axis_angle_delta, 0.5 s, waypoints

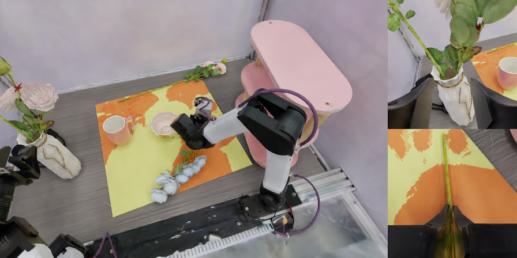R 351 -182 32, 77 -47 -44, -49 -87 6, 5. L 238 343 285, 99 -14 10, -11 -97 -20, 49. Camera -124 -3 736, 55 -15 -82, -28 -96 0

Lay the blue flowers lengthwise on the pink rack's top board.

right position: 0.8 0.2 3.7; rotation: 0.62 -0.75 -0.23 2.0; gripper: 0.0
left position: 0.0 0.0 0.0; gripper: 5.0
